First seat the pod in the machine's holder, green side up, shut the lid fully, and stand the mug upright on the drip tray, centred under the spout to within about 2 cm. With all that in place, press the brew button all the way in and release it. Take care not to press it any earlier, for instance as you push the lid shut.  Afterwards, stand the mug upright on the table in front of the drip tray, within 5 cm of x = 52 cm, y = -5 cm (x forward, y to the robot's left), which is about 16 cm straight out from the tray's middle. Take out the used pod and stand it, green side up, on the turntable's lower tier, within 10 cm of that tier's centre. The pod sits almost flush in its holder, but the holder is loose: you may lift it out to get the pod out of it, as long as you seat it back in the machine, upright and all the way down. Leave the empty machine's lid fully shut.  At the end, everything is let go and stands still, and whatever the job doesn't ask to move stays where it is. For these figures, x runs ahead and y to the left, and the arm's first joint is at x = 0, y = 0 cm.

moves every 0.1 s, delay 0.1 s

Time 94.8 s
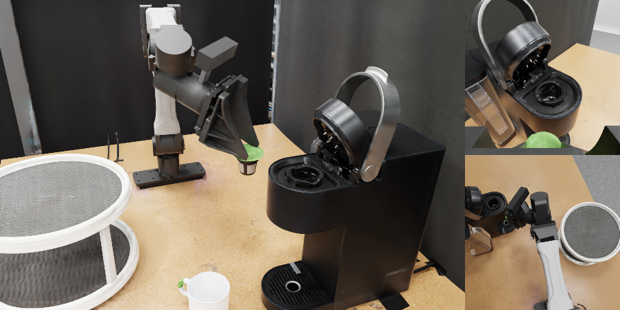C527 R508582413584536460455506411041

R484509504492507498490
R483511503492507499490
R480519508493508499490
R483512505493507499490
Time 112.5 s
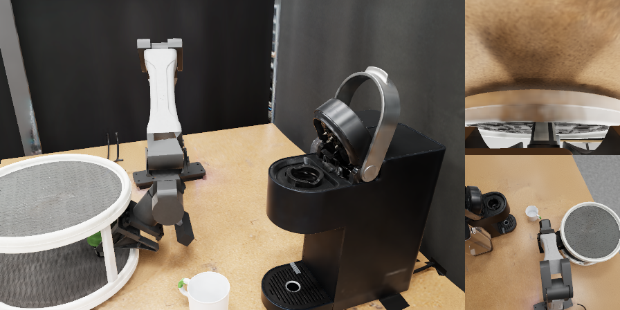C527 R431638423439578488523503403059

R499495495497500502500
R499494494497500503500
R499495494497500503500
R499495494497500502500
R509491497497500502500
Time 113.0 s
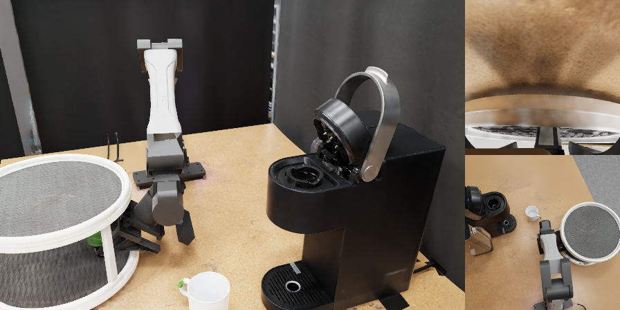C527 R431639424439579489523503403065

R519487499498500502500
R532485503
R540485506
R528490509
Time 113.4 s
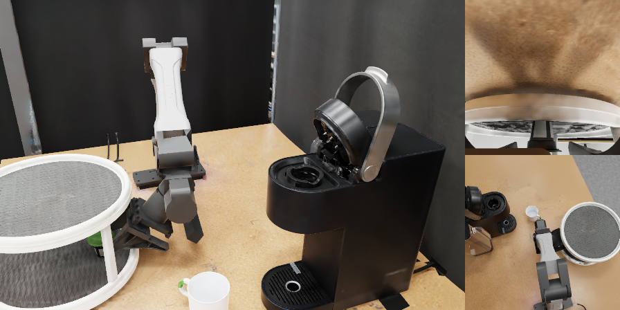C527 R438636423439578486524501403065

R527492513501503501500
R529493515501504502500
R530493513502504502500
R533494512503506494500
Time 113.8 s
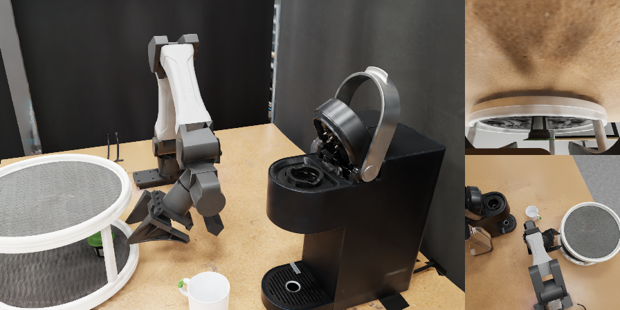C527 R448633425439578484524499403065

R529495513505510487500
R528494515506513481500
R531494516507514478500
R532495518508514476500
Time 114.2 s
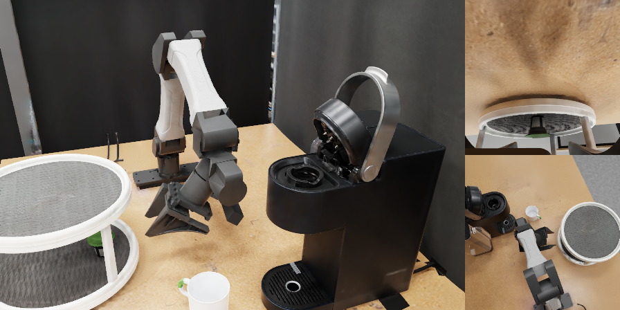C527 R457629425447584487517496402065

R534494518508514475500
R536492518508513474500
R537489517507513474500
R538487517505513474500
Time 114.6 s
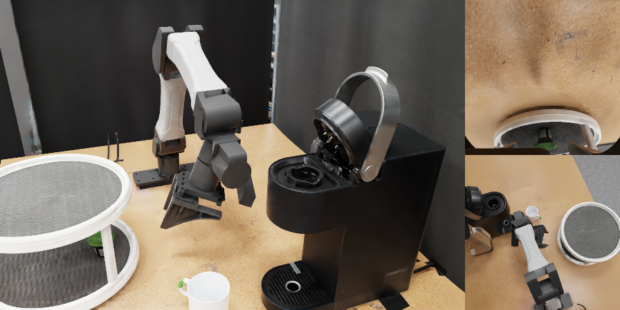C527 R467625427467594495504496400065

R538484516504514474500
R538480515502514474500
R539475512500514474500
R540471511499514474500
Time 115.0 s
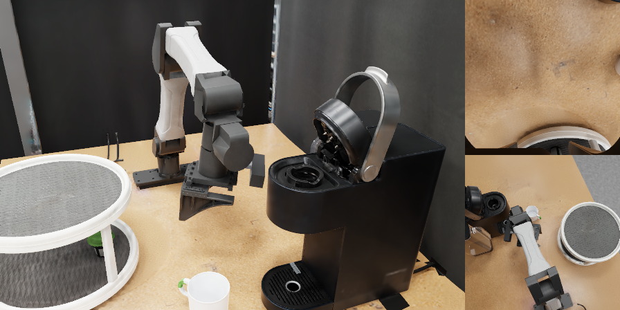C527 R477621429490599499491498400065

R541470509498515474500
R541469509498515474500
R542467508497515474500
R543465506495514474500
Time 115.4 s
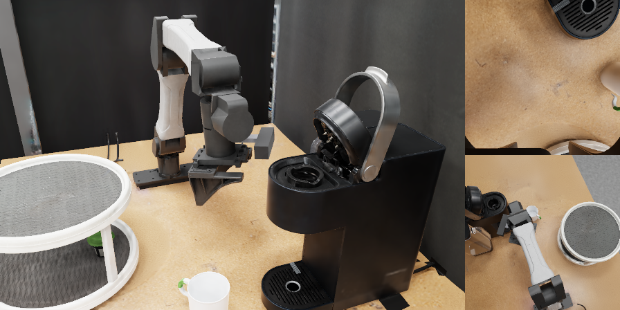C527 R487613430512599495477498403065

R545462504494514474500
R546460502492514474500
R547458500491514474500
R547456499491514475500
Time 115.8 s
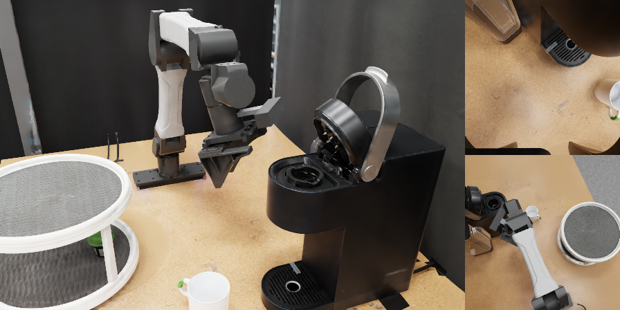C527 R497604431532594486463498407065

R547454497490514475500
R547453496489514475500
R546451495488514475500
R546450495487515476500
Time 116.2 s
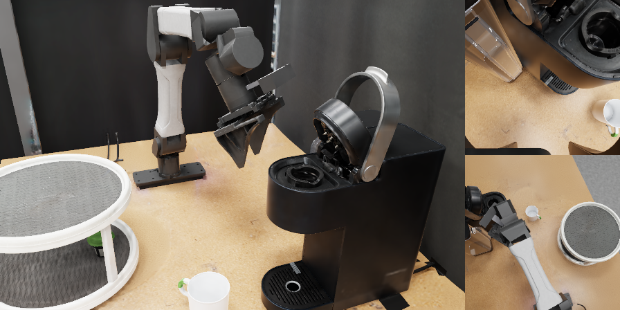C527 R510592430548583471451498413065

R545450494487515477500
R543451493487516478500
R540452491486517479500
R538450490485517480500
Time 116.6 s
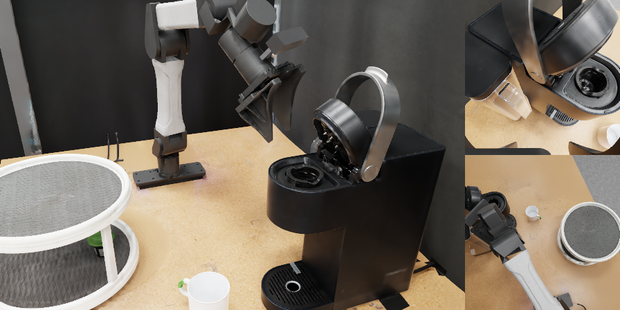C527 R525577430560564452439499421065

R537448490484517481500
R536447490483518481500
R535445489482518481500
R534444489480518481500
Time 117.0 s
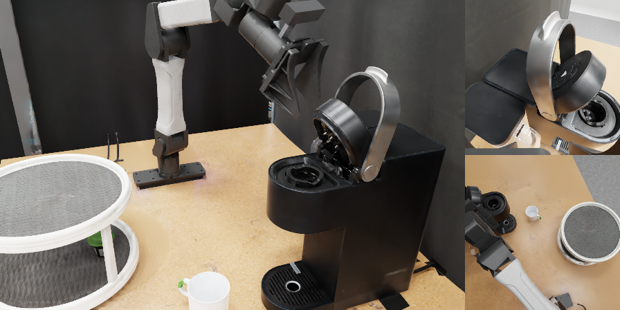C527 R536567429561549438430498429065

R533445488480518481500
R532450485480518482500
R532455483480518483500
R527473470486515488500
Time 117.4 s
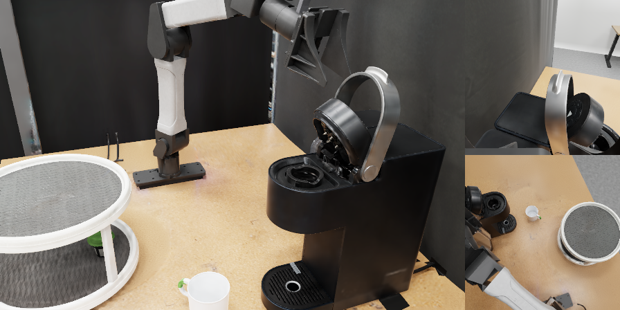C527 R547552428558524422421497439065

R522487459492510493500
R512494466496506496500
R507500463498504498500
R505504460
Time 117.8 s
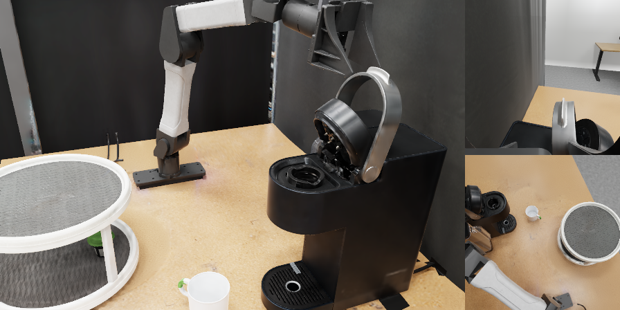C527 R555547421553513416416499446065

R505506462
R491509463
R478510468503501504500
R473510470504500505500
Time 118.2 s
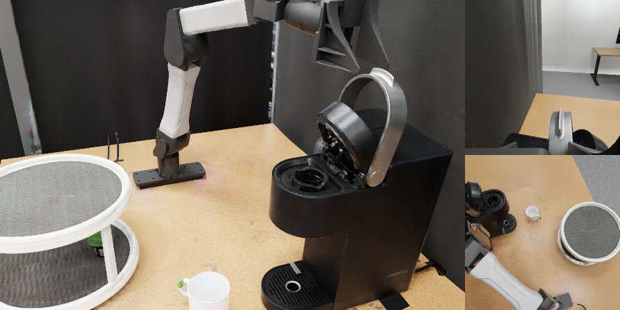C527 R555544412552509415415501448065

R466510472505500506500
R466512478506499507500
R474511488507496506500
R470513490507496506500
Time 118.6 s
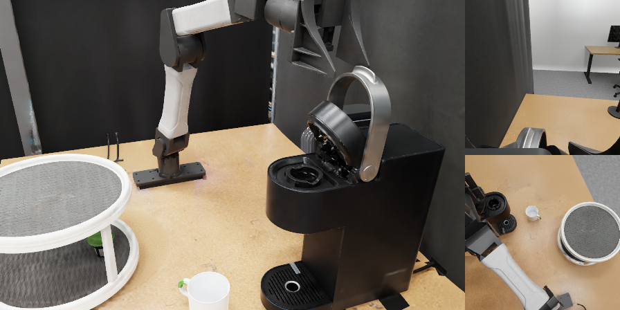C527 R543542403549510413413501451065

R464517488507497506500
R463519490507497506500
R462526491507497507500
R465530492507497506500
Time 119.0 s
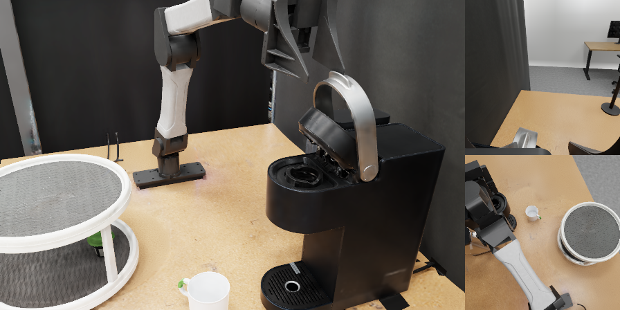C527 R531543397549514414413501451065

R470531493507496506500
R474535494507495505500
R478538495506494504500
R481537496506494504500
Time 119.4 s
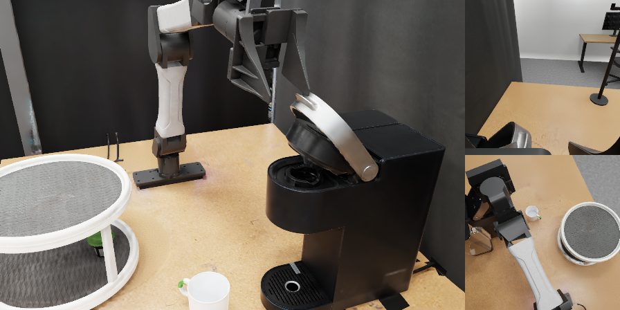C527 R518550393546520413412500453065

R486539498506494503500
R492536499504493502500
R496530501502493501500
R503517504501492500500
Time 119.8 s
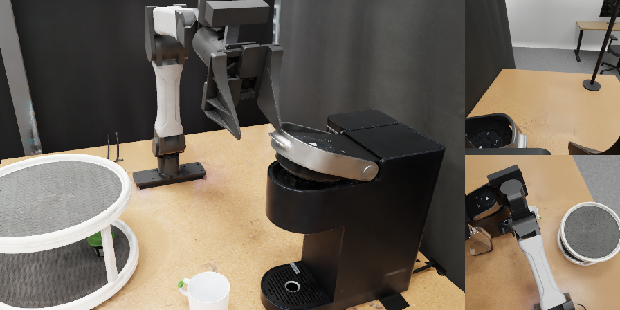C527 R509563389543528414411499455065

R506509505499492499500
R507504505498492498500
R506506505498493498500
R507504505499493498500
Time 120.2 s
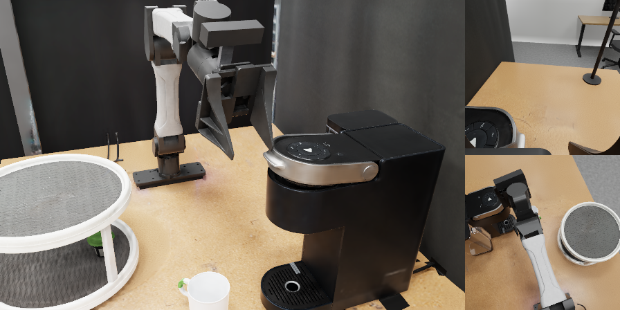C527 R507570389544530415411498454065

R507502506499494498500
R507499505498494498500
R506501505498495498500
R506502505499495498500
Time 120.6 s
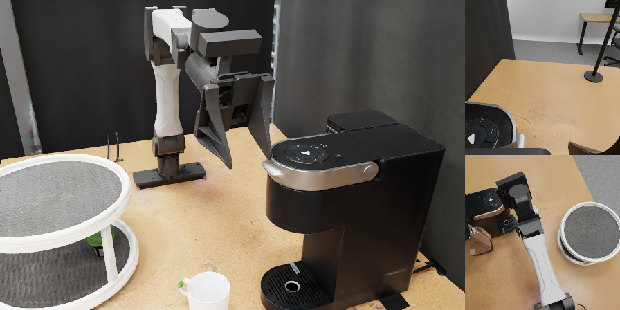C527 R506573389544531416412499453065

R505504505499495498500
R505506505500495498500
R507506506501495499500
R507505506501495499500
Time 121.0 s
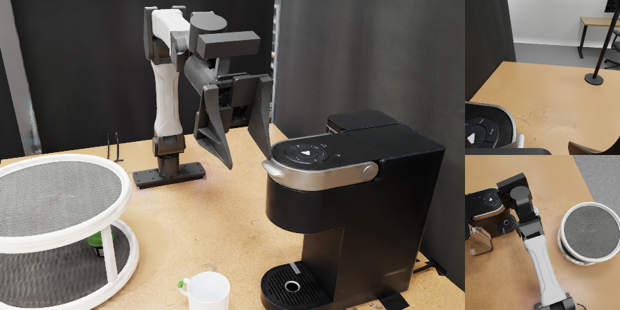C527 R506573388545528416412499452065

R506505506502495499500
R506505505502495499500
R507505506502495499500
R506505506502495499500
R506504506502496500500
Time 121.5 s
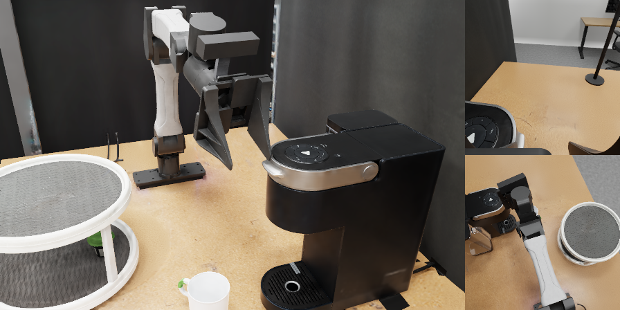C527 R506573388546528416412499452065

R504504505502497500500
R504504505
R504504505
R504504505
R504504505
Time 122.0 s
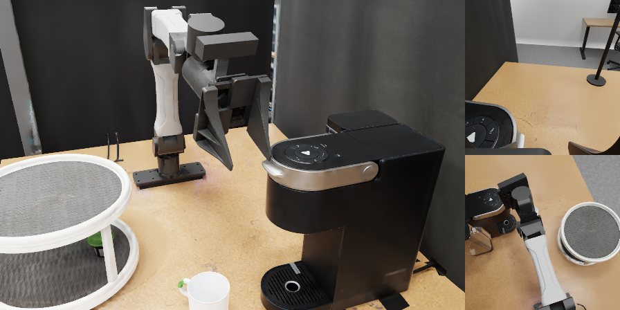C527 R506573388547528416413499451065

R503504504
R503504504
R501492504501498500509
R499480505500498499509
R491474511500498499508
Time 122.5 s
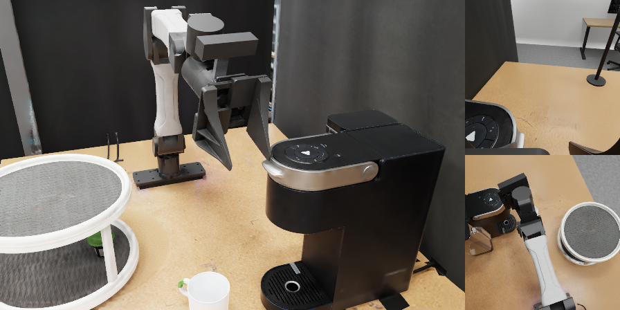C527 R505573389547529417413499451072

R487468516
R484467515498499498500
R481466509496502499500
R477469499495506500500
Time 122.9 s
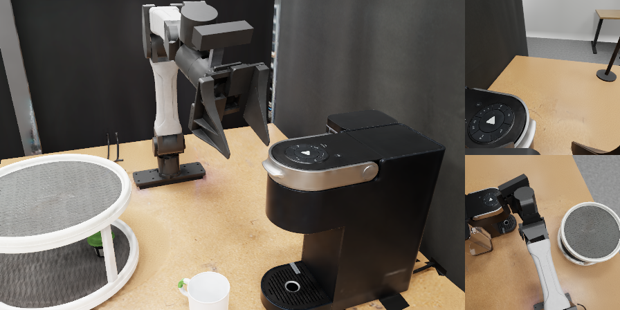C527 R506570396554533422417502444073

R475476493495508500500
R475479491494509501500
R475479491494509501500
R476476491493509501500
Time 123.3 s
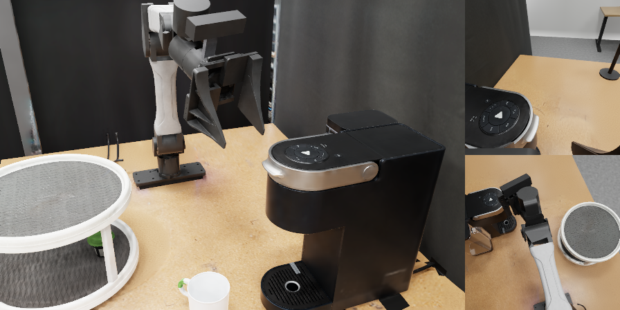C527 R504568399555534424418504442073

R475474491492509501500
R477474489491509501500
R479475487491509501500
R481476486491509501500
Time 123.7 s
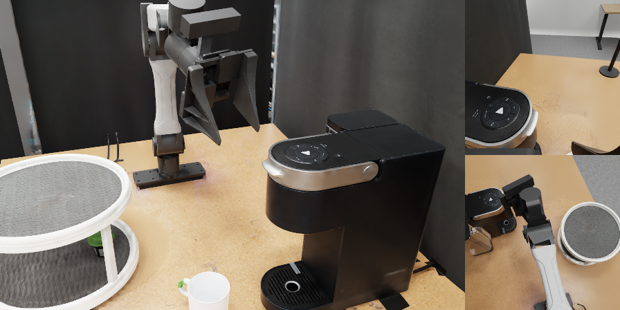C527 R502567401556535425418505442073

R481478485491509501500
R481477484491509501500
R481477484491509501500
R483479485491509501500
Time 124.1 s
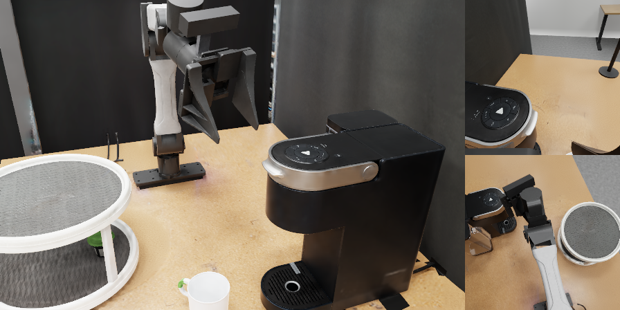C527 R501566400555534424418505443073

R488485488493507501500
R492492492496505501500
R495496495498503501500
R497497497
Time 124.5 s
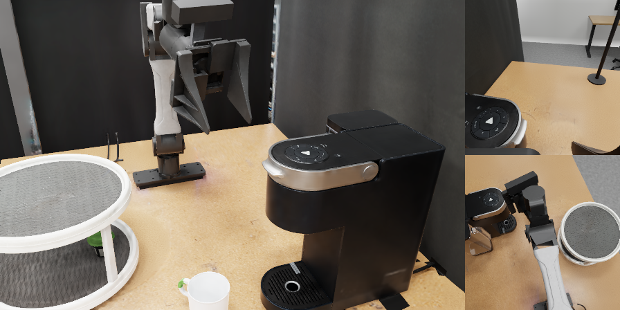C527 R498562397550530419415501448073

hold
R501502499
R501503500
R501503500
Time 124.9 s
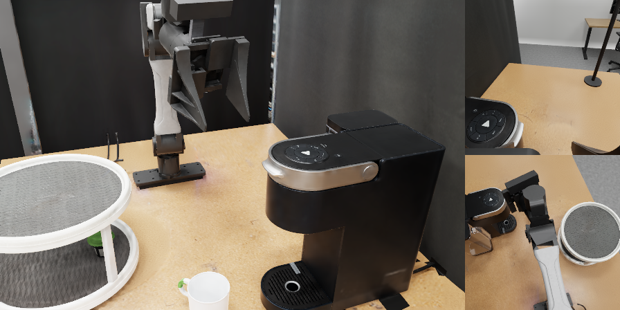C527 R497561397549529418414500449073

R501503500
R501503500
R501503500
R501503500
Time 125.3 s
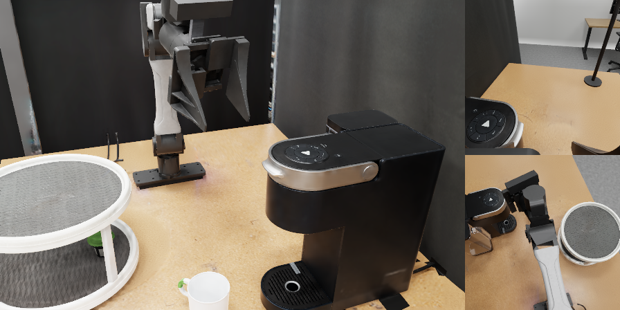C527 R497561397549529418414500449073

R501503500
R501503500
R501503499
R501503499
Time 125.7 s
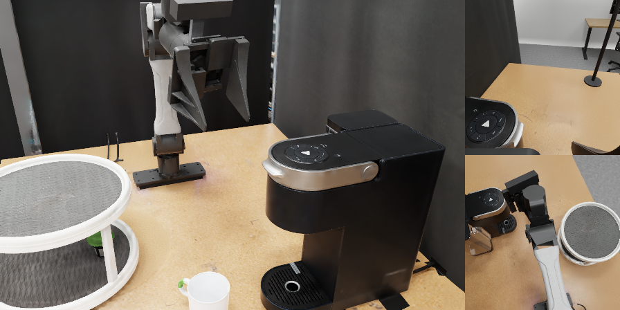C527 R497561397549529418414500449073

R501503500
R501503499
R500503499
R501503500
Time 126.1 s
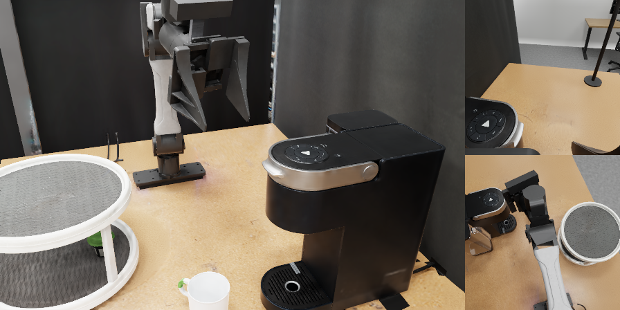C527 R497561397549529418414500449073

R500502500
R500502500
R500502500
done
